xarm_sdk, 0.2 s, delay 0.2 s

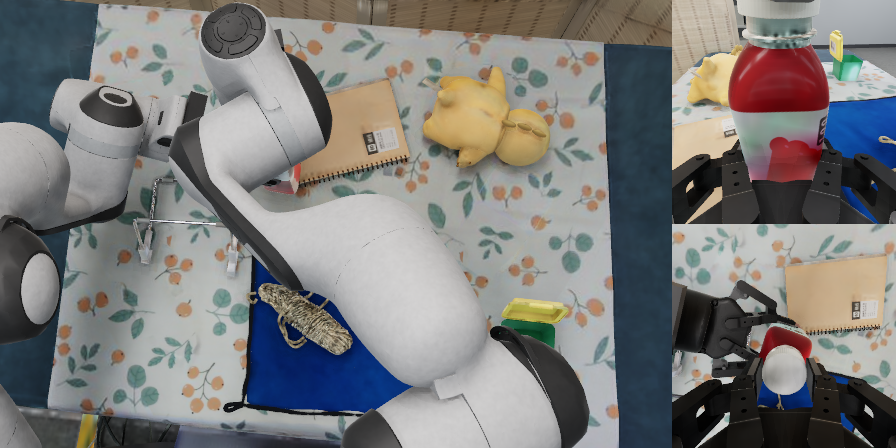R 546 69 235, 2 -3 -100, 28 -96 3, 38. L 542 69 113, -5 -94 -34, -100 5 1, 48. Camera 158 -77 1356, 23 3 -97, 13 -99 0
right.set_servo_cartesian([546.5, 68.6, 235.5, 178.1, -0.7, 16.5])
right.set_gripper_position(376)
left.set_servo_cartesian([542.5, 69.1, 112.7, 179.1, -70.0, -92.0])
left.set_gripper_position(475)

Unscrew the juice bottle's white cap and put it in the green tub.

right.set_servo_cartesian([543.3, 64.9, 254.6, 177.9, 1.1, 24.2])
right.set_gripper_position(4)
left.set_servo_cartesian([541.6, 68.5, 113.7, 179.0, -70.0, -91.8])
left.set_gripper_position(76)
